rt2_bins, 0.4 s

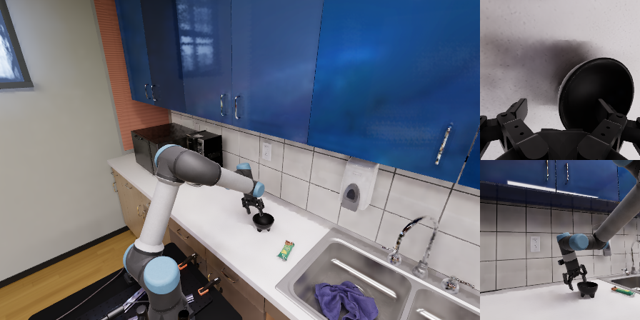R 621 108 67, 3 -31 -95, 7 -95 31, 84. Camera -235 -624 872, 65 65 -38, 71 -71 0

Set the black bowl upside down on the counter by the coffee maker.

0 128 128 126 128 128 128 2
